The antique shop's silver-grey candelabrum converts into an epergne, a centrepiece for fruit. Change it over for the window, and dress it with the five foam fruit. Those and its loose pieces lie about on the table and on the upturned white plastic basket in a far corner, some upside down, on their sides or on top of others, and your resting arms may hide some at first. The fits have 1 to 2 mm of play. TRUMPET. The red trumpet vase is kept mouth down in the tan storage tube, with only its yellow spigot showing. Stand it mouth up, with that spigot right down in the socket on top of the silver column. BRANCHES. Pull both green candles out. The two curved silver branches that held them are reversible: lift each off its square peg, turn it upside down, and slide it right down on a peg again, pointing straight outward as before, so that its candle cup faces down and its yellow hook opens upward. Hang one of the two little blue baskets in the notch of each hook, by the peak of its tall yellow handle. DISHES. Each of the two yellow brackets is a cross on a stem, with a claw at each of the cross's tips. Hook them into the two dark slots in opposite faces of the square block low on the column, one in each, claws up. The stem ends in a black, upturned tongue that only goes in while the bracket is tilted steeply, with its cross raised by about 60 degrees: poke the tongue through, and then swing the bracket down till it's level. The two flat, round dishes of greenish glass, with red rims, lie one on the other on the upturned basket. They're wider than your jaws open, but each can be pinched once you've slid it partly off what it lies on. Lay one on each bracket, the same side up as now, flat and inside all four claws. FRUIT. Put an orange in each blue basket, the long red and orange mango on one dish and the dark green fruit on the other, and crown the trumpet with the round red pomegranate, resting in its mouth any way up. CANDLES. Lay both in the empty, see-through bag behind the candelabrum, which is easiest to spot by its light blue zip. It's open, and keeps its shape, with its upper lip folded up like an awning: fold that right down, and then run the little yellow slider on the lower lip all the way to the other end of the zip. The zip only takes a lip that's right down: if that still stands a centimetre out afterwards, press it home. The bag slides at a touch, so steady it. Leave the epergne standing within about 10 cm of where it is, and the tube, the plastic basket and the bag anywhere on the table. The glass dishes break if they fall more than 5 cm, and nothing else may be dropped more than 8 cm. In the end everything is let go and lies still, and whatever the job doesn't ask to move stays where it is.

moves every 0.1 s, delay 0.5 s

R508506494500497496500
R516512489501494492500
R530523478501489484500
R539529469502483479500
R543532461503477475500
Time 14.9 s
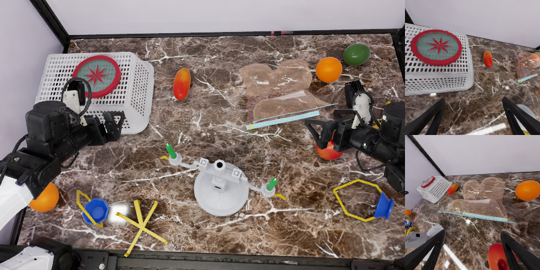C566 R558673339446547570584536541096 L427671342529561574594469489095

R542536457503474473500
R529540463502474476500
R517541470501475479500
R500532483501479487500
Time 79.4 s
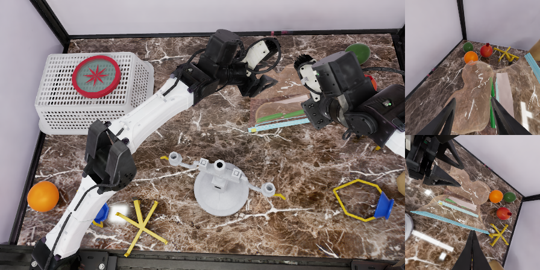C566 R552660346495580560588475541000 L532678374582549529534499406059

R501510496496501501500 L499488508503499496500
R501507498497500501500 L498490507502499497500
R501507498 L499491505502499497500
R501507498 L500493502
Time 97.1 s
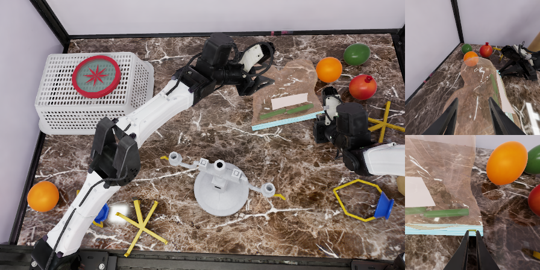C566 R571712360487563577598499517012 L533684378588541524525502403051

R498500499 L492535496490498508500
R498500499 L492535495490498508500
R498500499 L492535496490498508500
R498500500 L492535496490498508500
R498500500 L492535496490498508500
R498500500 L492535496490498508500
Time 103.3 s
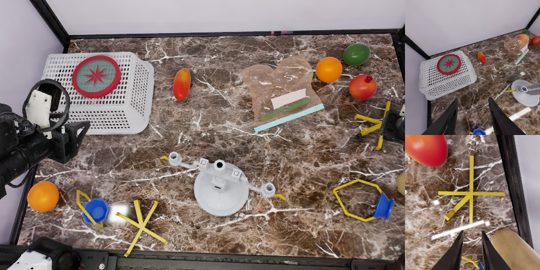C566 R608696335510597522592499462030 L424643326531559575592500462051

R499504501501500500506
R498509503501500500506
R498519506502500500500
R499530509503500499500
R501538511
R503542513
R504536514
R504529512
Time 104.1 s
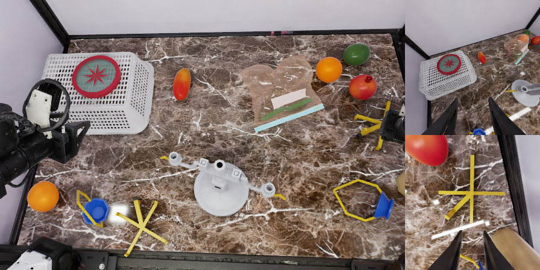C566 R608696335510597522593499462035 L424643326531559574592500462051

R504518509
R504513506
R504511503
R504511501
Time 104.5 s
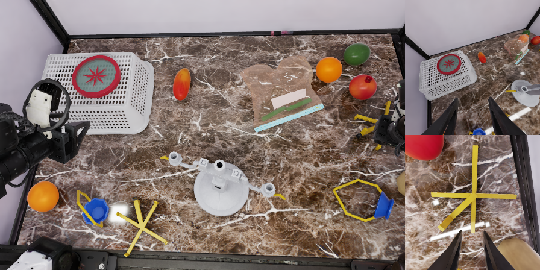C566 R608705336510597523593499463035 L424643326531559574592500462051

R504511499
R504511499
R503510498
R502506499
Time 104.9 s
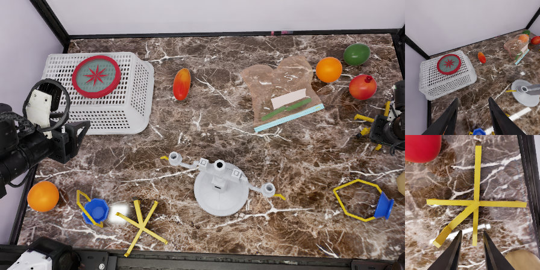C566 R608708339510596525593500463035 L424643326531559574592500462051

R502502500
R502500501
R502499500
R502500500
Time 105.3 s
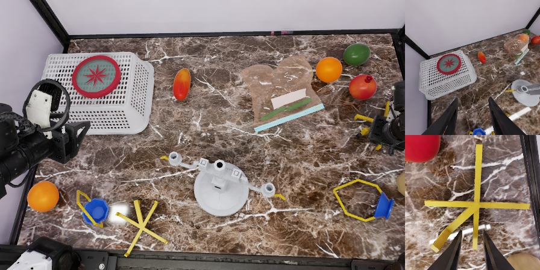C566 R608710339510596525593500463035 L424643326531560574592500462051

R502500499
hold
hold
R501500499500500500465
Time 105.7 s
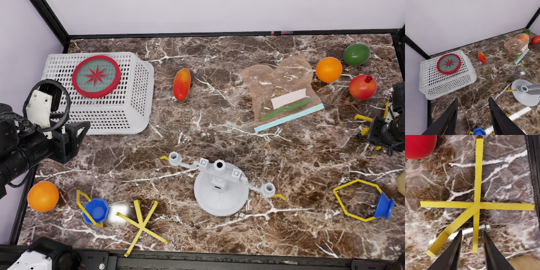C566 R608711339510596525593499463035 L424643325531560574592500462051

R500500499500500500465
R500500499500500500481
R499500499499500500494
R499500499499500500494
R499500499500500500494
hold
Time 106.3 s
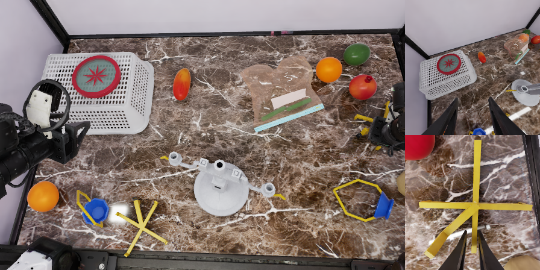C566 R608711339511596525593499463013 L424643325531560574592500462051

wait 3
R500490499 L511494500496500494500
R500480499 L522488499493500489500
R500471499 L543477498487500478500
R500461501 L558472496481499470500
R493455505507495498493 L566470494476498464500
R486453508513490496493 L569470492473498460500
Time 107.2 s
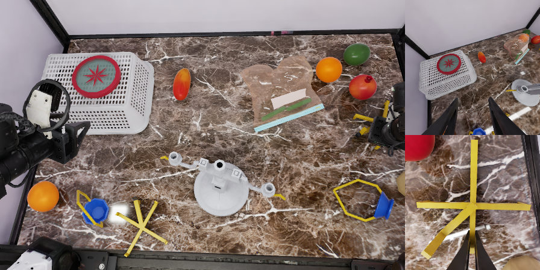C566 R608711339511596525593499462007 L424643325531560574592500462051

R474446508521480493493 L569471490471497459500
R463442507527472490493 L570468489470498458500
R457439507531467487493 L573466490470498458500
R457435512535466486493 L574464491470499458500
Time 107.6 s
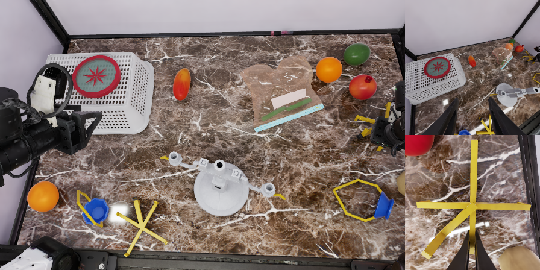C566 R608707337511597522593498463007 L436634326542560568590482460051

R457432516537465486493 L575459492471499457500
R457431517538465486493 L575454494473499456500
R456430517538465486493 L575451495473499456500
R454428516539465486493 L575449495474499455500
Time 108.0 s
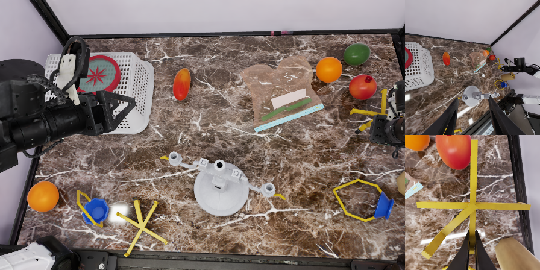C566 R601694337511591539598496480007 L457624324562557554577444470051

R452425515540464486493 L571453499478499460500
R450423513540463487493 L567458503481499465500
R448421511540462487493 L551467507488499475500
R445420508541461488493 L536476509493499483500
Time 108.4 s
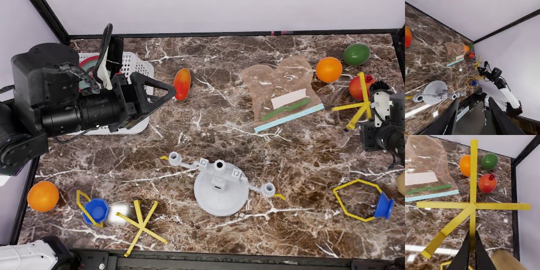C566 R588678337503574567598484513007 L479615322579545541553416491051

R442419505541460488493 L518483506497499489500
R441416502542458489493 L508485503499499492500
R440412500543457489493 L504487500500499494500
R439407499544457490493 L504489499500499495500
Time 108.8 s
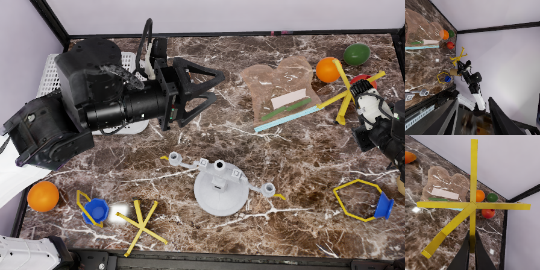C566 R576663340487552584585462536007 L501607320590527534524404511051

R439403497545457490493 L504490499500499495500
R440404492545456490493 L504491499500500495500
R442407489545456490493 L503493499500500496500
R444411486544456489493 L502496500
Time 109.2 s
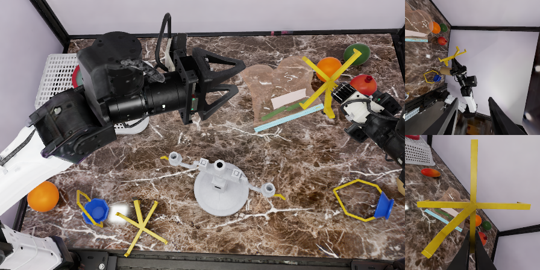C566 R563650342463533587563440550007 L507605322592522533517403516051

R452424484539462491493
R461437482533467492493
R476460481522477495493 L501502500
R486475483514484497493 L500503500
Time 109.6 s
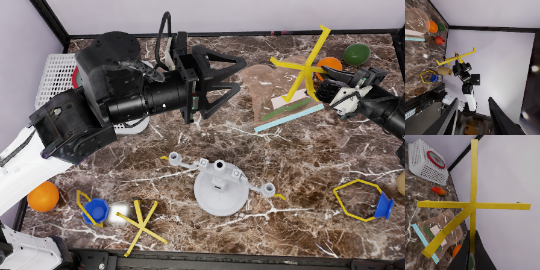C566 R547631346434514574535419547007 L507603322592519534514402516051

R492485485508490499493 L500503500
R494486488506493500493 L500503501
R495484490505494501493 L500503500
R496484491504495501493 L500503500
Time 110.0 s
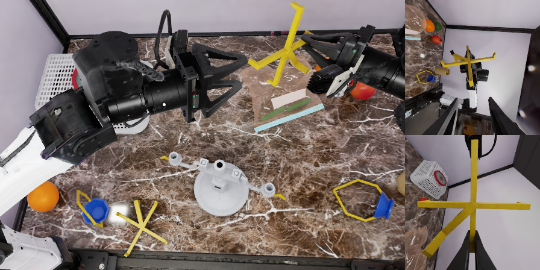C566 R534612347415502552514404526007 L508601322593516534511402516051

R496485492504496502493 L500503500
R497489495503497501493 L500503500
R498495497 L500503500
R499496499 L500503500
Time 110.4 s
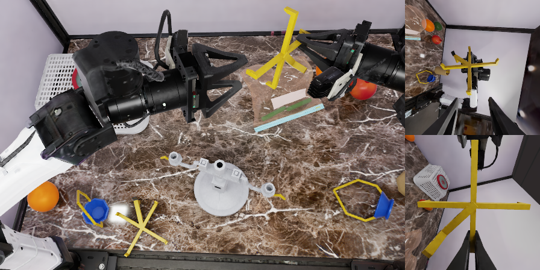C566 R533611345411502546509403522007 L508601322593516534511402516051

L500503500
L500503500
L500503500
L500503500
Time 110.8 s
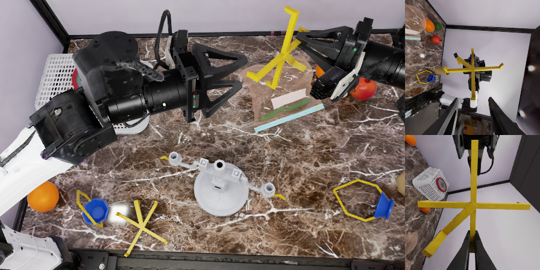C566 R532608343409500542509402519007 L508601322593516534511402516051

L500503500
L500503500
L500503500
L500502500
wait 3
L504501502
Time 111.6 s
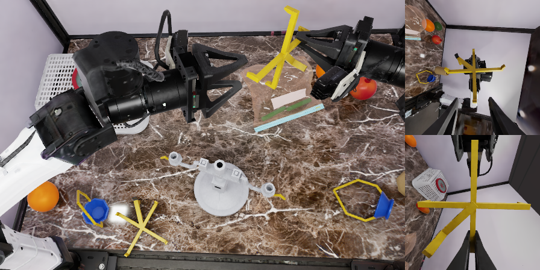C566 R531607343409500541509402519007 L508601322593517534512402517050

L508500503499500499500
L517500506499501497500
L524497509499501495500
L527491510501501494500
L528483511502500493500
L521480508503500494500
L517479504503501494500
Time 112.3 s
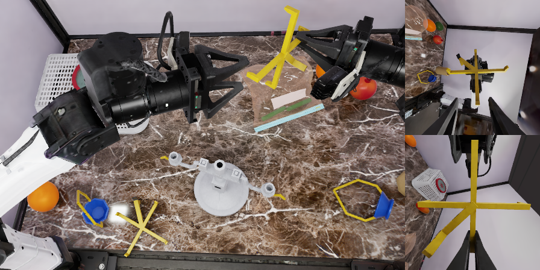C566 R531607343409499541509402518007 L509604323592518534513402518050

L510480499503501494500
L503479499503501494500
L500479499503500495500
L500479499503501495500
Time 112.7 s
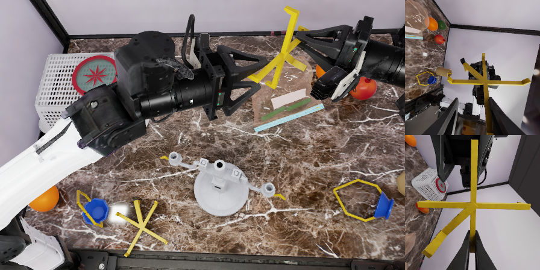C566 R531607343409499541509402518008 L517608327592520534514403521050

L500479499503501495500
L500481499503501495500
L500485499502500496500
L500490500502500497500
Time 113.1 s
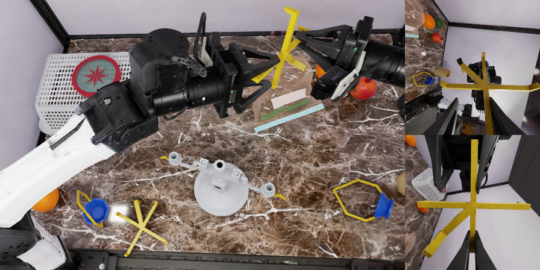C566 R531607343409499541509402518008 L521609327592520533513403521050

L500494500
L500496500
hold
hold
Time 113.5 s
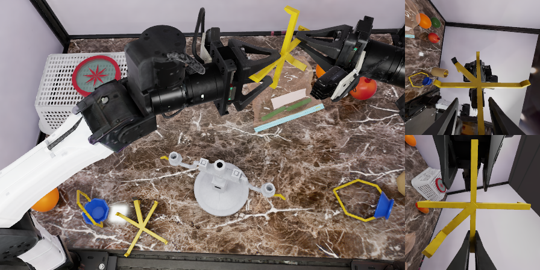C566 R531607343409499541509402518008 L521605327593517533511402519050

L500500500500500500460
L500500500500500500460
L500500500500500500464
L500501500500500500488
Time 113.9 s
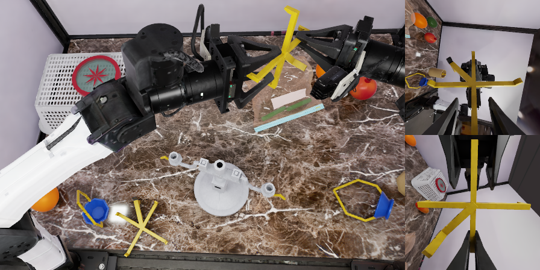C566 R531607343409499541509402518008 L521603327593514533509402518050

L500500500500500500493
L500501500500500500493
L500500500500500500493
hold
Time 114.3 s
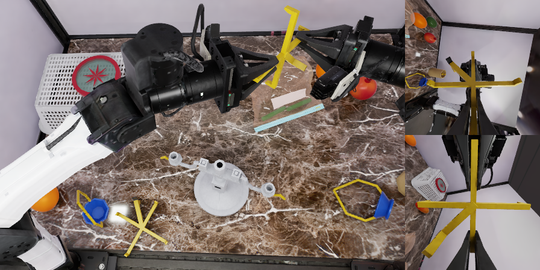C566 R531607343409499541509402518008 L521603327593514533509402518010

hold
hold
hold
R500501500500500500523
R500500500500500500523
R500500500500500500520
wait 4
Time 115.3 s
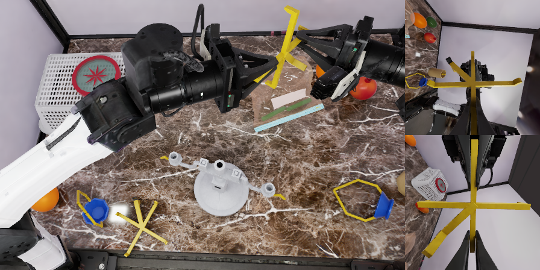C566 R531607343409499541509402518019 L521603327593514533508402518008

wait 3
R509501496 L497507489501503505493
R519501492 L494513478503505510493
R527501489 L486525458506511519493
R533501485 L476535441509516526493
R529504485495502503500 L463540429511520530493
R527506489491508505500 L456550423510523534493
R529512490482516509500 L453560424508525536493
R530521489474521512500 L452558429509526534493
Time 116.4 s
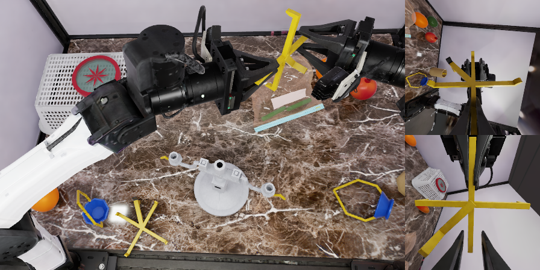C566 R533607342409500542509402518029 L521605325593517532512402517008

R534527491468526515500 L448559434509528532493
R535530493465528516500 L444558435510529530493
R536534495463529516500 L445564442509531528493
R535540496460529516500 L448570447508533526493
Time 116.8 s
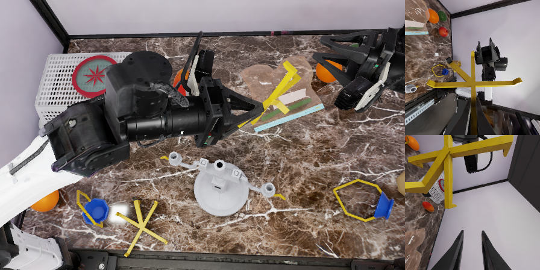C566 R540609338410499544512403523030 L513610307592533520533406502008

R535545496459530516500 L456578459506533523493
R536548496458530516500 L464584468504533521493
R536550494457530516500 L468585475502531517493
R537552493457530516500 L470581480501530513493
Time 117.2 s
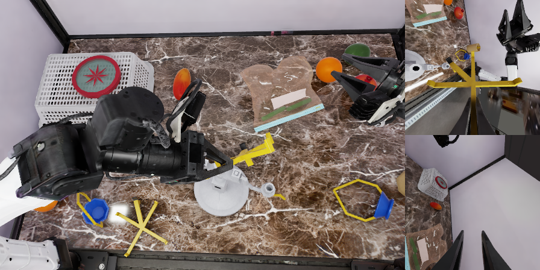C566 R549613332422500563533414540030 L500624290583556503556419482008

R537553491457530515500 L474571491499527509493
R538550489458530515500 L480559499498525505493
R538545486459530515500 L490536507498518501493
R537538483462530516500 L496520509497513500493
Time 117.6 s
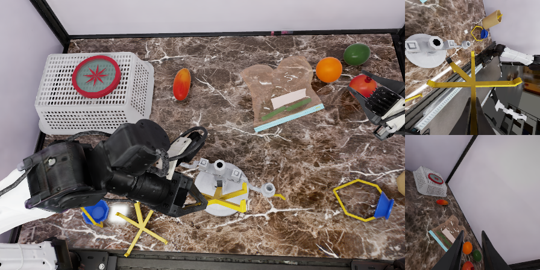C566 R558619328440511579558438552030 L489646279567573486564434461008

R533531484468526514500 L497507503497509499493
R528529486472522511500 L496500497497507498493
R521520491481515507500 L495496494497505498493
R513511493488509504500 L495496493497504499493
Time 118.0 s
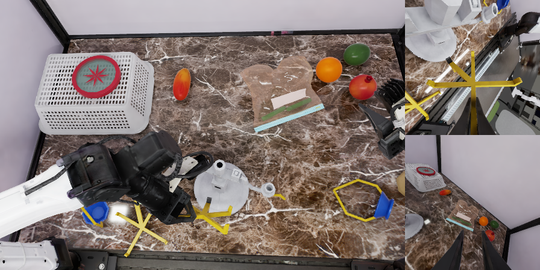C566 R567632325459535584580470551030 L482667279553580473561442447008

R507506496494505502500 L495496494496503499493
R505503498496503500500 L494496494496503499493
R505500500 L494496494496502500493
R504499500 L495497495497501500493
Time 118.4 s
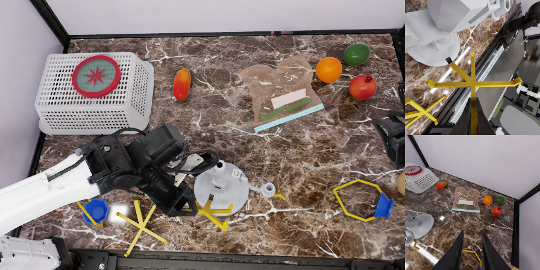C566 R575639321472553580593495536030 L483672282551581470558442443008

R503499500 L496498495
R502500500 L497499497
L498499499
hold
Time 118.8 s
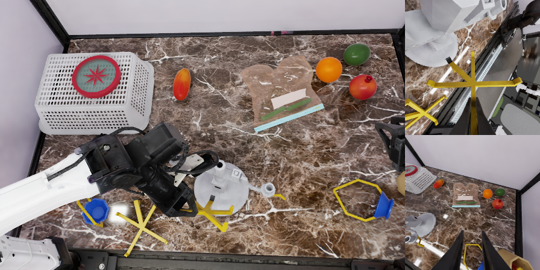C566 R577642319474557578595501531030 L483671282552580468556441442008

hold
hold
hold
hold
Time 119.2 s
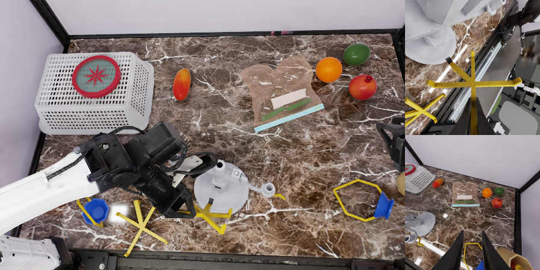C566 R577642319475559577595500530030 L482671281551579466556439443008

hold
L500502500
L506500501502500501493
L512498503503501500493
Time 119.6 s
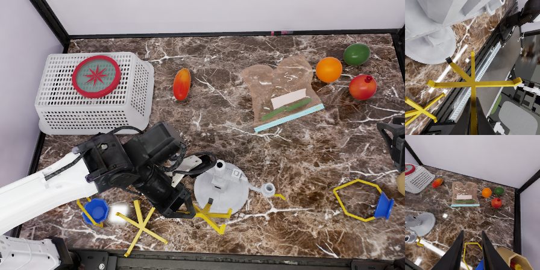C566 R578642319476559577595500530030 L481670281551579466555439443008

L512497505503501500493
L512498507
L509504507
L506507507501500503493
L506507509501500503493
L505505510
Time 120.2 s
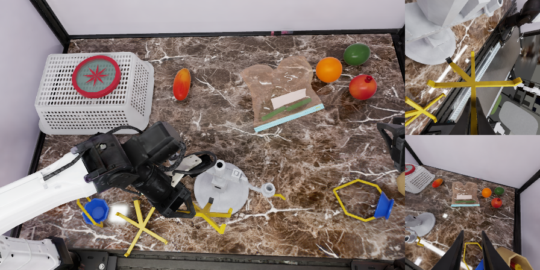C566 R578642319476559577595500530030 L482669281552578466555439443008

L505505511
L505506512
L504506513
L505506513
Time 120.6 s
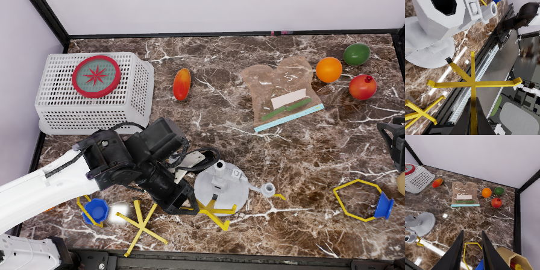C566 R578642319476559577595500530030 L484668282553578467554439442008

L504505513
L504504512
L505504514501500502493
L506503515502500501493
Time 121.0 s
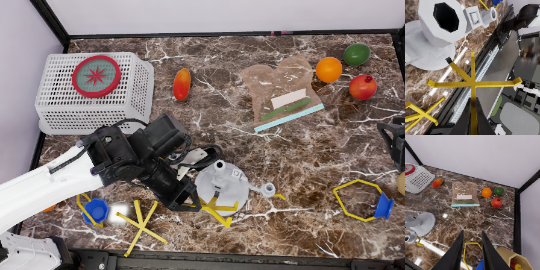C566 R578642319476559577595500530030 L485668284553578467554439442008

L506503514
L506504514504500500493
L506504513504500500493
L506504513504500500493
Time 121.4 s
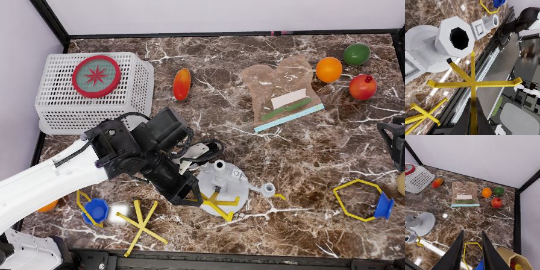C566 R578642319476559577595500530030 L486668287552579467554439442008

L506504513504499500493
L507504513504499500493
L506504513504499500493
L506503512505499500493
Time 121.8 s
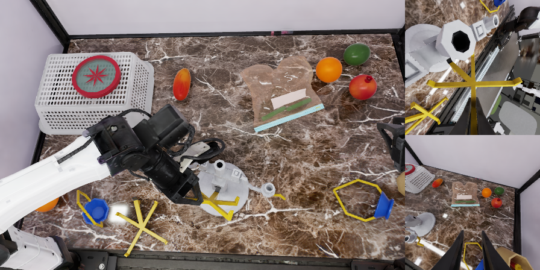C566 R578642319476559577595500530030 L486668287552578466554439442008

L505501511505499499493
L504500510506499498493
L504500510506499498493
L499504504505498498493
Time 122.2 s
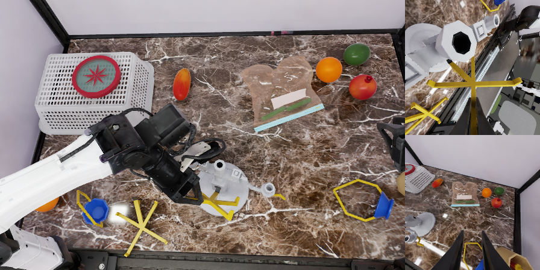C566 R578642319476559577595500530030 L486668287551578464554439443008

L494509497504496497493
L493510499504496497493
L493507501503497498493
L496501503501497499493
L495501506500497500493
L498498507500497500493
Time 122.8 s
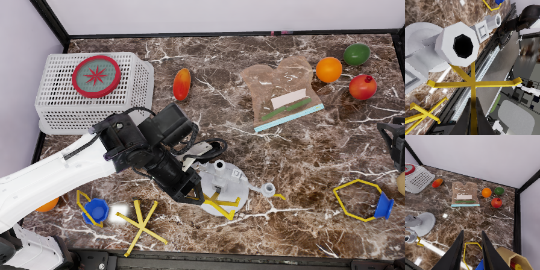C566 R578642319476559577595500530030 L486669287551578464555439443008

L501496509
L504495511502497500493
L507493514503497499493
L506493513504497499493
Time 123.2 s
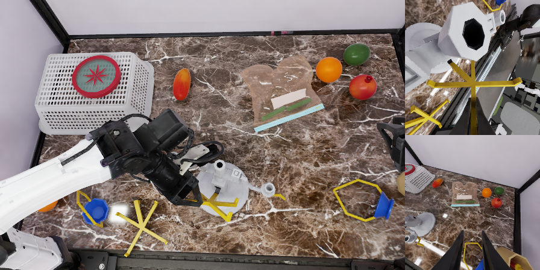C566 R578642319476559577595500530030 L485671287552578466554439442008

L505494513504497498493
L505494513505497497493
L505494513505497497493
L505494512505497497493
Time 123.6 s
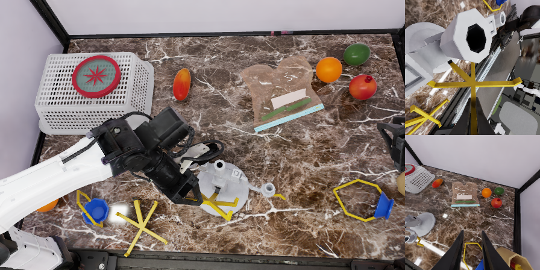C566 R578642319476558577595500530030 L485671288552578465554439443008

L505494512505497497493
L505494513505497497493
L505494512505497497493
L502495505504498498493
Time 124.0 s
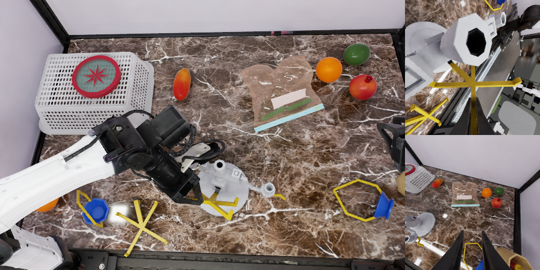C566 R578642319476558577595500530030 L486671288551578465555439443008

L499496498504499498493
L496496492504500498493
L493497486504501498493
L493497486504501498493
L492497482
L488502473496502502493
L488503470494503503493
L487502469493503504493
L486502470493503504493
L487502473492502504493
